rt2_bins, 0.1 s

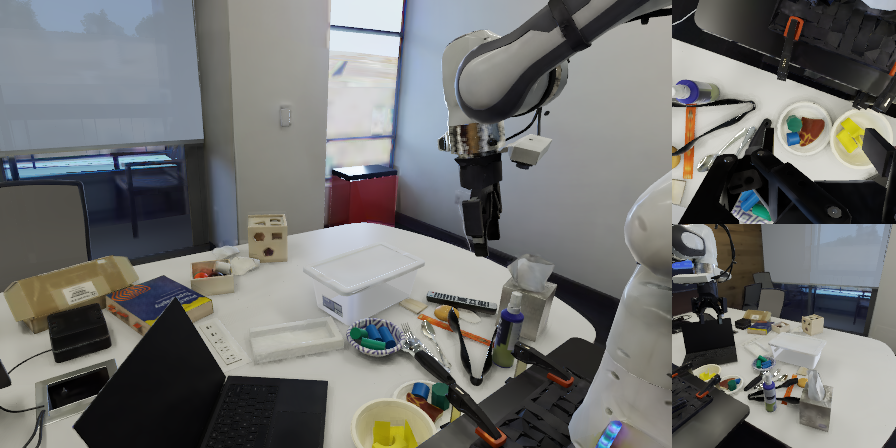R 277 -47 384, -23 -12 -96, -33 94 -4, 76. Camera -87 588 664, 73 -59 -34, -61 -79 3

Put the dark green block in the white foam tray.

0 130 129 117 129 127 130 39
